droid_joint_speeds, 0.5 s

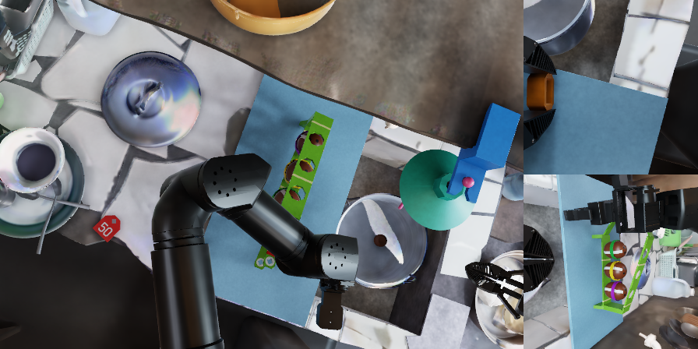R joints 17 -53 -26 -130 -30 28 78, 336 -225 455, 13 86 -50, 99 -13 4, 0. L joints -93 27 -124 -128 -6 26 -59, 237 29 228, -9 -2 -100, -24 97 0, 37. Camera 217 299 1380, 16 -7 -98, 33 -94 12

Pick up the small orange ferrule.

[0.00, 0.00, 0.00, 0.00, 0.00, 0.00, 0.00, 1.00, -0.08, 0.05, 0.07, -0.10, 0.06, 0.01, -0.07, 1.00]
